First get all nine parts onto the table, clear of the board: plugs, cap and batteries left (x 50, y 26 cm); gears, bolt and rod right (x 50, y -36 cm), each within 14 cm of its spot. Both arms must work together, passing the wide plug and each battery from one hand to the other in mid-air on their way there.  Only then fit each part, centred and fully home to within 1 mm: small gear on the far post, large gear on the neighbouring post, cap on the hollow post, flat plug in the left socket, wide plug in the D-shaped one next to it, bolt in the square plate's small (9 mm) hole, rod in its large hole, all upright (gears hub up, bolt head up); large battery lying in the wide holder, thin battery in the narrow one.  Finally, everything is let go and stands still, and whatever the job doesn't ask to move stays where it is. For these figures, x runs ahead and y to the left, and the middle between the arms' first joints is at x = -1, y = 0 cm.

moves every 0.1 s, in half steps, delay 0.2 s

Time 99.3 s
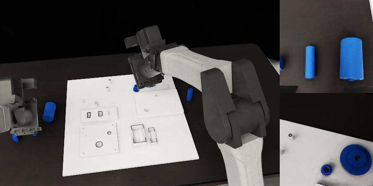C545 R505659415472575561591500541028 L423673377490576564599502514020

L504484503
L505472497
L506456491
L507444487
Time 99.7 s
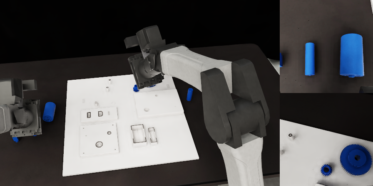C545 R505659415472575561591500541028 L423674376490577563599502514029

L508436481
L508436477
R489502524 L492442466504494501500
R479504545 L478450457506488501500
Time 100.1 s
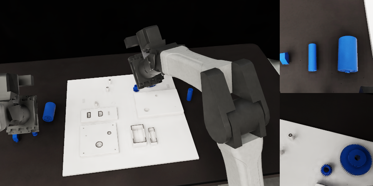C545 R505659415472575561591500541028 L423667374490576564599502514029

R480504541 L476468467506488501500
R489528524 L472492464506488501500
R497544507491500496500 L477508469506490499500
R496550509491500496500 L477514469508490500500
